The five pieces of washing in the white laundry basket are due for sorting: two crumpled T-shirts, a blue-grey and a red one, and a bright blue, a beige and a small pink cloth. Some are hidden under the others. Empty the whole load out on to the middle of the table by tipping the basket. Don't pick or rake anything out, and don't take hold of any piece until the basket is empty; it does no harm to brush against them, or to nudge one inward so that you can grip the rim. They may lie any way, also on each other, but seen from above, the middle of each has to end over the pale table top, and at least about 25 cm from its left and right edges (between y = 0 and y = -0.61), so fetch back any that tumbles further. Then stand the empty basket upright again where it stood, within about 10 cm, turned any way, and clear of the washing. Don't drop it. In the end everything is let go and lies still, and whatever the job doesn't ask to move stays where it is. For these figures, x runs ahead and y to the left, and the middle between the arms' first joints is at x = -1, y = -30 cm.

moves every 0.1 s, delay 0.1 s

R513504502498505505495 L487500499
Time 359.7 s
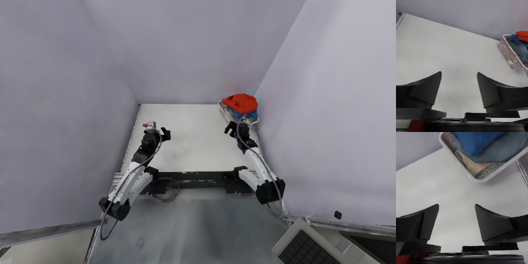C558 R573694373503550587594528480088 L448683360509526596595468500089

R526508503497511510495 L475500499500498500500
R538511504496516515492 L464500498
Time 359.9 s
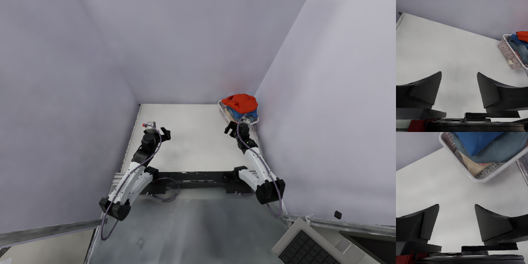C558 R575694373504551586593529479085 L446683361507527596595468502089

R540513504495518518495 L466501495500501501500
R536514504496517519492 L472501494500505501500
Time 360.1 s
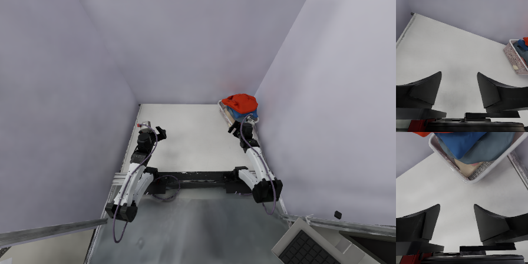C558 R582696374510553584589534469081 L437683361500527596594468509089

R533513505496517520495 L476502495500507501500
R533511506498517520492 L478502495500508501500
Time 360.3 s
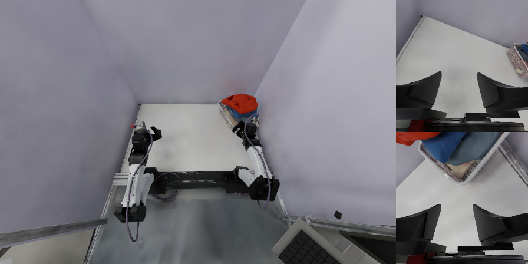C558 R589698374514557581582540459077 L430682360497527596594467512089

R533510507499517520494 L478501496500508501500
R534506508500518520491 L479501497500509501500
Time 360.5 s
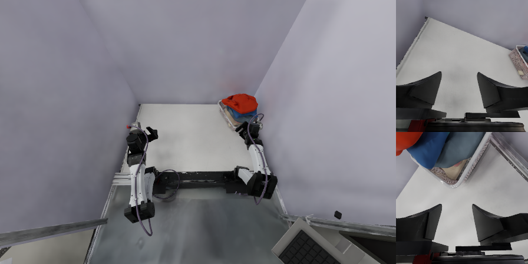C558 R595702374516561578574545450072 L423683359495527596593467514089

R535503510502519519495 L478499498500509501500
R524495510504513513500 L490495499502509502500
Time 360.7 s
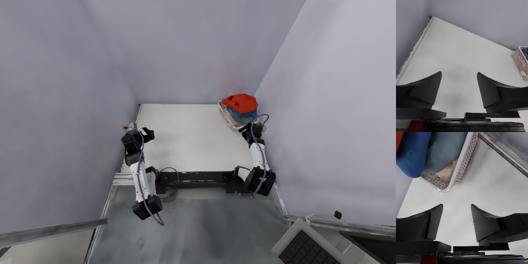C558 R600706374518565574564549441067 L417684358495529596593466515089

R523489513506512511495 L492490500504509503500
R523484515507512509495 L493485501505509504500
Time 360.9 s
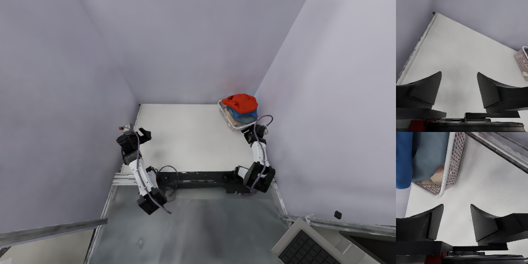C558 R604709373519569570555552434065 L413687358495532595592465516089

R527485516507513509500 L487484501505507504500
R522484515507510506500 L489482502505505505500
